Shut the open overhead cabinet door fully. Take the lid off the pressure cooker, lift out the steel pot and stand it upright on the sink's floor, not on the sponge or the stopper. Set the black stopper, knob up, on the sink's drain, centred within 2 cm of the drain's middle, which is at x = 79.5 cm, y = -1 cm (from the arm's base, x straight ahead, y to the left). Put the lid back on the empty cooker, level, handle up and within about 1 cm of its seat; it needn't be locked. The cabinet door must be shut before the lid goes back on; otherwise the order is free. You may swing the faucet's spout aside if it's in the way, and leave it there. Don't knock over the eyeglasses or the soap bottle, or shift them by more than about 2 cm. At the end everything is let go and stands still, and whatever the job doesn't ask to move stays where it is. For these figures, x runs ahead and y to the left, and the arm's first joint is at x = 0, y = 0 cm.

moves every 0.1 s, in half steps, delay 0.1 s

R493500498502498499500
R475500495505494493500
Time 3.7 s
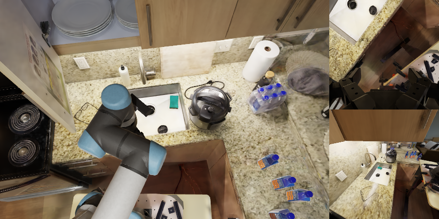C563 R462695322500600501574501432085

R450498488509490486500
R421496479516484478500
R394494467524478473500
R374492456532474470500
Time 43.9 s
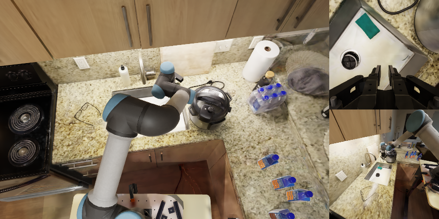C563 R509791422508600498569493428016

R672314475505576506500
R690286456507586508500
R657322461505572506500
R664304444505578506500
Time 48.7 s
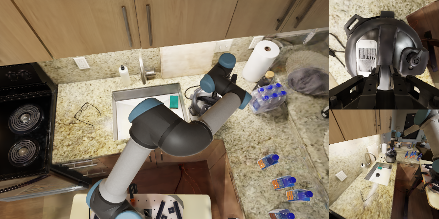C563 R565758404500600500467500406016

R498520501500500500532
R498532501500500500524
R498542501500500500524
R498546501500500500511
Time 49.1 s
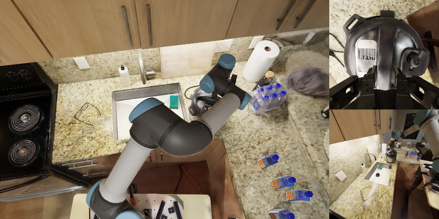C563 R565760404500600500467500406043

R498540501
R498530501
R498520501
R498512501
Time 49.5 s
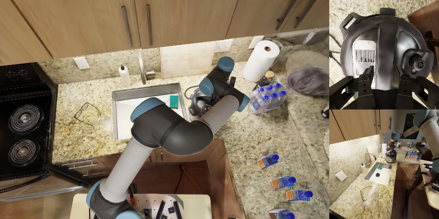C563 R565765404500600500467500406040

R498508501
R498504501500500500460
R498502501500500500460
R498500501500500500460
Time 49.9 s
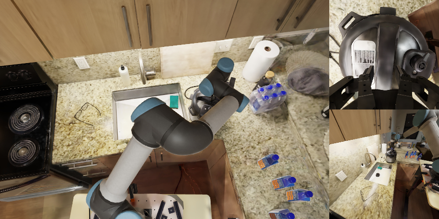C563 R565766404500600500467500406040

hold
R498498501500500500472
R498498501500500500473
R498498501500500500473
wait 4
R498498501500486500490
R498498501500472500490
R498498501500458500490
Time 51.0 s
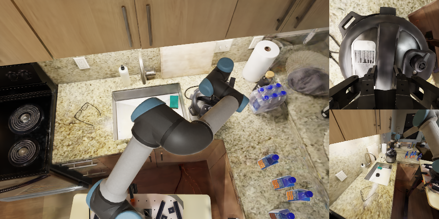C563 R564766404500600500469500405028

R500498500500448500490
R500498500500444500490
R500498500500442500490
R500498500500440500490
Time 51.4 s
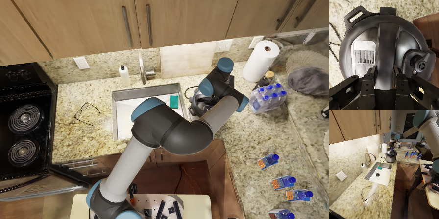C563 R564766404500600500490500400028

R500498500500440500490
R500498500500440500490
R500498500500440500490
R500498500500454500490
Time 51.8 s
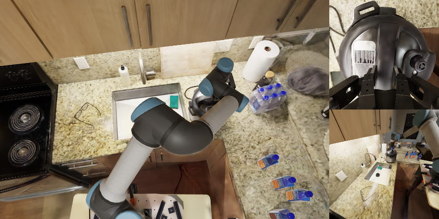C563 R564766404500600500515500401028

R500498500498468501490
R500498500498482501490
R500498500500492500490
R500486500
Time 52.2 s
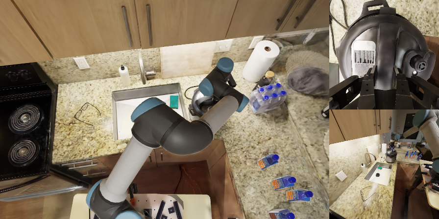C563 R564766404500600500528500404028

R498474501
R500462500
R500450500
R501442502
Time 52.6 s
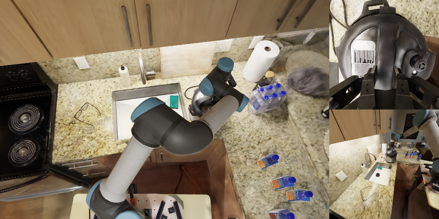C563 R564765404500600500528500404028

R501436502
R503434503
R503436503
R504446505
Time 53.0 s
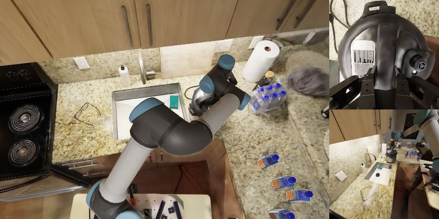C563 R564760403499600499528499404028

R504456505
R504466505
R505472506
R505476506
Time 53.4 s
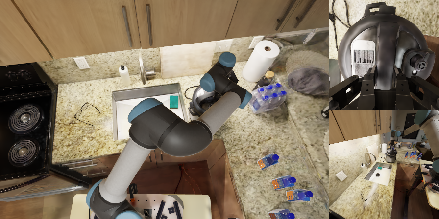C563 R564756403499600499528499404028

R504484505
R503492503
hold
hold
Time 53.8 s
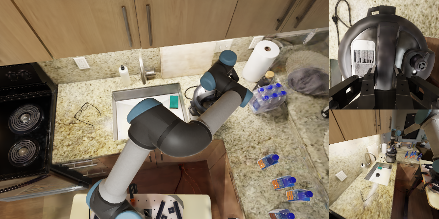C563 R564753404500600500528500404028

R500506500
R499506498
R499506498
R499506498
R499506498
R499506498
R499506498
R499506498
R510504499498504501490
R543502497498514501490
R593498494498528501490
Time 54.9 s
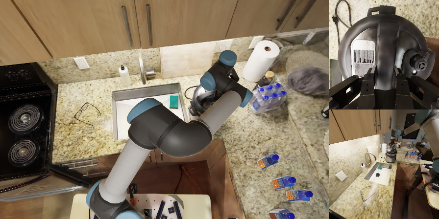C563 R565754404500600500528500404028

R653492486500546500490
R706490471500564500490
R747488452500578500490
R701490457500564500490
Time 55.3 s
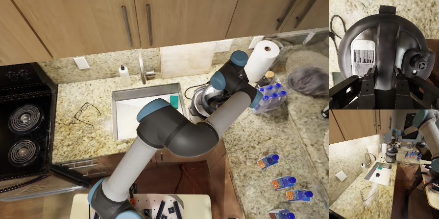C563 R583754402500600500508500400028

R714490438500568500490
R715492421500572500490
R722494402502576499490
R714496393502576499490
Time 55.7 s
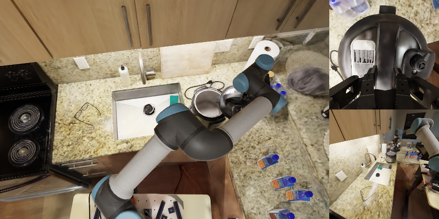C563 R609753395499600500478499402028

R686498394502568499490
R642498413500552500490
R593498440500536500490
R555496463500520500490
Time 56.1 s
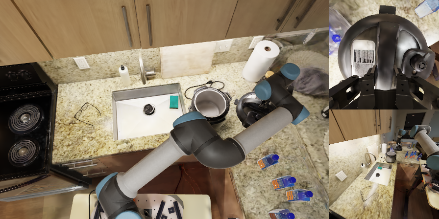C563 R630754383500600500454500411028

R530496479500512500490
R515494490
R509494495
R505494496
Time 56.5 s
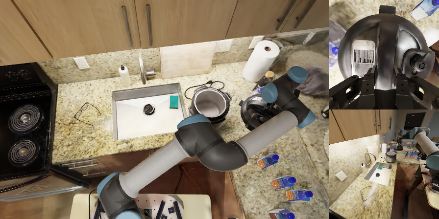C563 R633754381499600500450499414028

R505494496
R503496497
hold
hold
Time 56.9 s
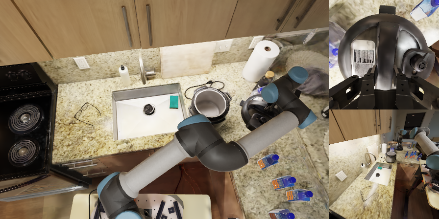C563 R634753381499600500449500414028

hold
R501514502500502500490
R505556506500514500490
R509614508500530500490
R511682509500550500490
R508738506500564500490
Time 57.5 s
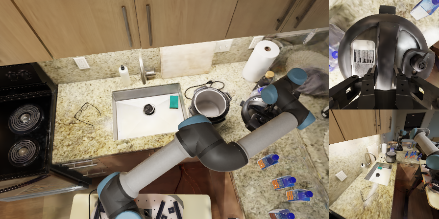C563 R635761381500600500442500418028

R504702505500554500490
R497720500500558500490
R488720495498560501490
R482716492498558501490
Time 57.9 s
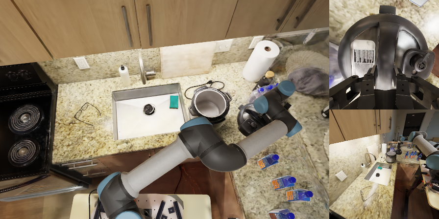C563 R636786382500600501424501435028

R481682490498548501490
R483630493498534501490
R488582495498520501490
R490548495498510501490
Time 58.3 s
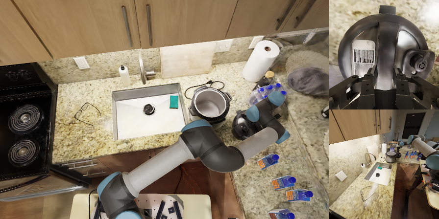C563 R634806381500600500413500451028

R492528497
R493518498
R493514498
R494510500
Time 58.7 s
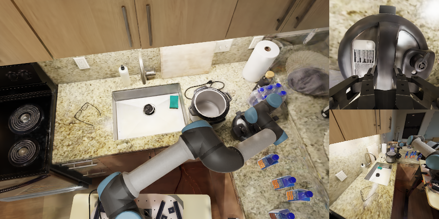C563 R634808381500600500412500453028

R496508498
R497504500
hold
hold
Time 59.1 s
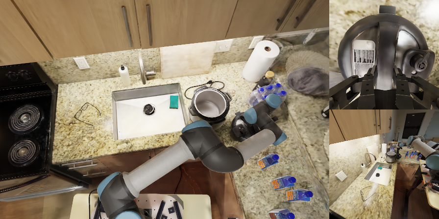C563 R634809380500600500412499453028

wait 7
R501500502
R501502502
R501504502
R500506500
R500508500
R500510500
R500510500
R500510500
R501510502
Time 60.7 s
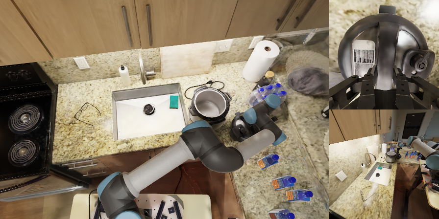C563 R633810381499600500412499452028

R501510502
R501510502
R501508502
R501508502
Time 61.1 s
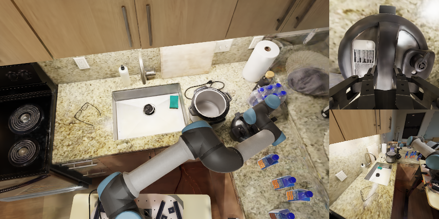C563 R633812381499600500412499452028

R501504502
hold
R500502500500500500532
R500502500500500500532
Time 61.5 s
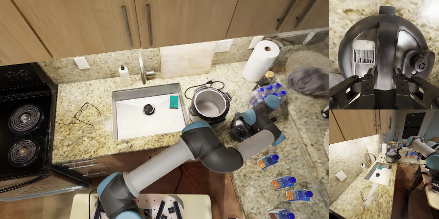C563 R634812381500600500412500452028

R500502500500500500532
R500502500500500500532
R500502500500500500526
R499502498500500500511
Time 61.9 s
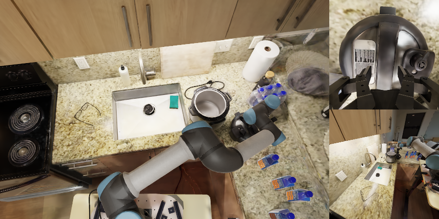C563 R634812381500600500412500452060

hold
hold
R497502500
R497502500
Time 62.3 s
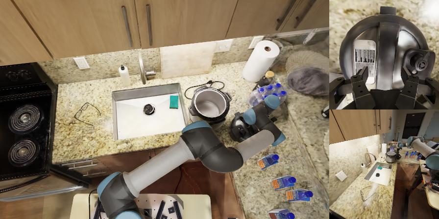C563 R634812381500600500412500452060

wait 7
R504446502500504500500
R508330503500512500500
R504218502500520500500
R504240502500518500500
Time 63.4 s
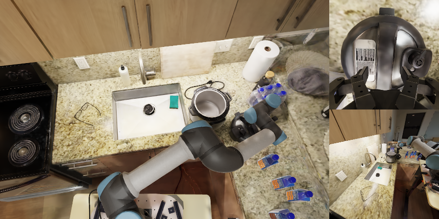C563 R634802381499600500411499455060

R503296500502514499500
R497322497502512499500
R497380497502508499500
R499414498502506499500
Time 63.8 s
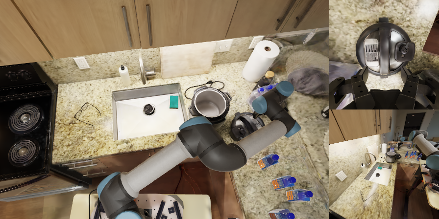C563 R633777381499600500408499460060

R502446499
R503468500
R503480500
R506486500
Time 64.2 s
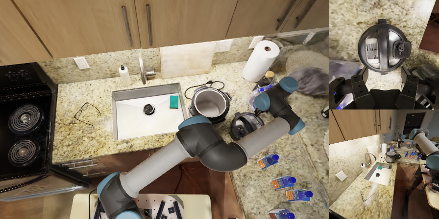C563 R633772381499600500408499462060

R506490500
R503494500
R503496500
hold
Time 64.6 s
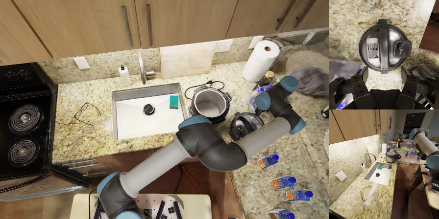C563 R633770381500600500408500462060

hold
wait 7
R491504505
R469506519500502500500
R435508541500506500500
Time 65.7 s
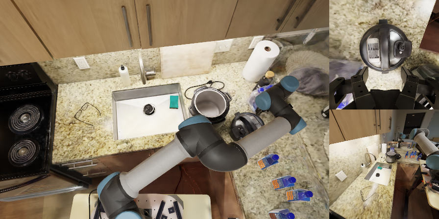C563 R633770381500600500407500462060

R391510566500510500500
R344512586500512500500
R299514598500516500500
R259518601500518500500
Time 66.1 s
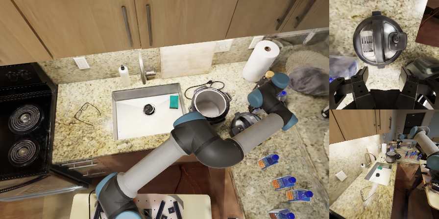C563 R620772389500600500406500466060

R302514577500514500500
R280514567500516500500
R262516556500516500500
R235518543500518500500
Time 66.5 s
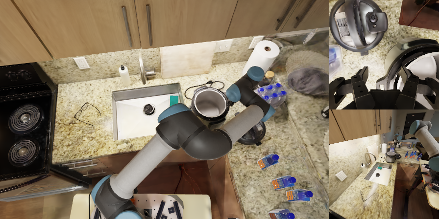C563 R594774399500600500404500473060

R285514531500514500500
R281514516500514500500
R286514504500514500500
R289514493500514500500
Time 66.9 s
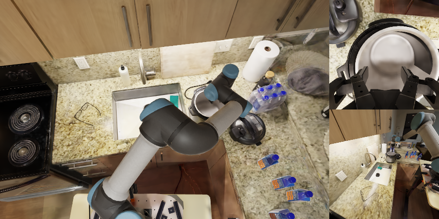C563 R567776403500600500402500479060

R308512487500512500500
R349510486500510500500
R399506487500506500500
R440502492
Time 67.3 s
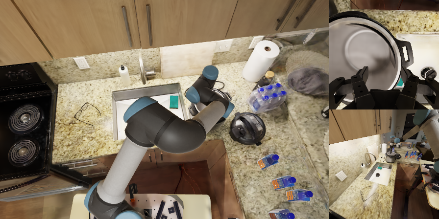C563 R546777401500600500401500484060

R466500495
R482500497
R489500499
R492500499
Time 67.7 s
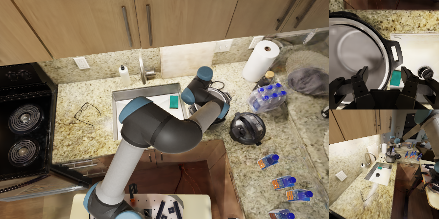C563 R542777401500600500401500485060

R494500500
R494500500
hold
hold
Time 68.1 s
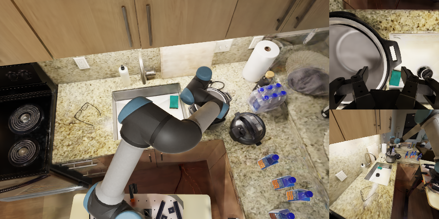C563 R541777401500600500401500485060

hold
hold
hold
R500512500500500500476
R499522498500500500476
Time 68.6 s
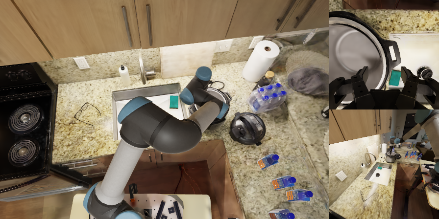C563 R541777401500600500401500485060

R499524498500500500476
R497534497
R497542497498500501489
R497536497
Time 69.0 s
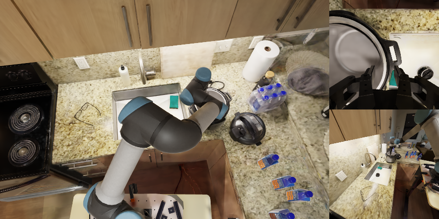C563 R541780401500600501401500485036

R497528497
R497520497
R499514498
R499510498500500500464
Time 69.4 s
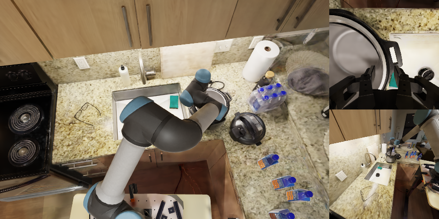C563 R541782401500600500401500485036

R499506498500500500464
R500502500500500500464
hold
R500498500500500500477
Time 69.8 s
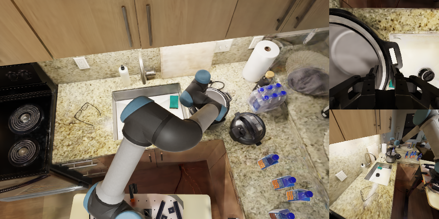C563 R541783400500600500401500485011

R500498500500500500489
R500498500500500500489
R500498500500500500489
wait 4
R500486500
R500474500
R500462500
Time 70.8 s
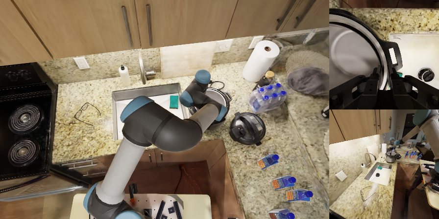C563 R541783400499600500401499485011

R501454502
R503448503
R503444503
R504442505
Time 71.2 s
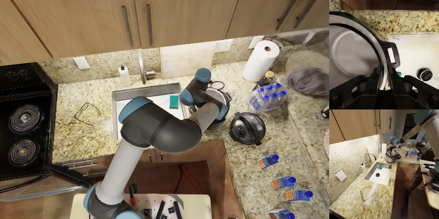C563 R540778400499600499401499485011

R504450505
R504450505
R504448505
R504446505
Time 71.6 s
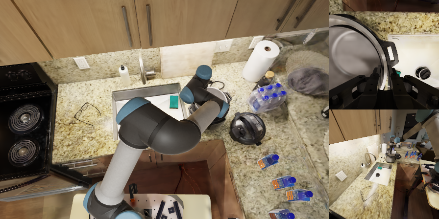C563 R540773400499600499401499485011

R504444505
R504442505
R504442505
R504440505
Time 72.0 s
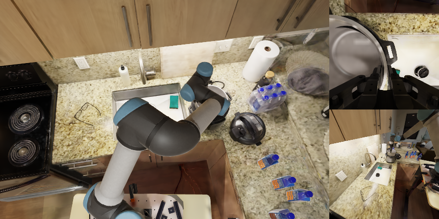C563 R540768400499600499401499485011

R504448505
R503448503501500502490
R503446503501500504490
R503444503
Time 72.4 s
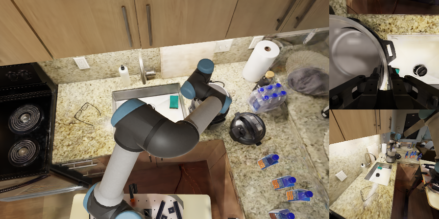C563 R540762400499600499401499485011

R504442505501500507490
R502442506499500508490
R502440506499500508490
R501440504499500508490
